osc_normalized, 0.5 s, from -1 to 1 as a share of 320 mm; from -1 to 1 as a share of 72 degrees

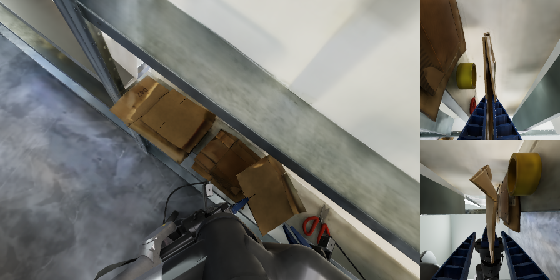R 188 -19 101, 34 94 0, 0 0 -100, 40. L 175 156 101, 91 -41 0, 0 0 100, 8. Camera 8 333 735, 38 8 -92, 59 -79 18

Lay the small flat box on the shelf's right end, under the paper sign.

[0.048, 0.124, -0.010, 0.003, 0.001, 0.000, 0.51, -0.001, 0.000, -0.001, 0.000, 0.000, 0.000, 1.00]
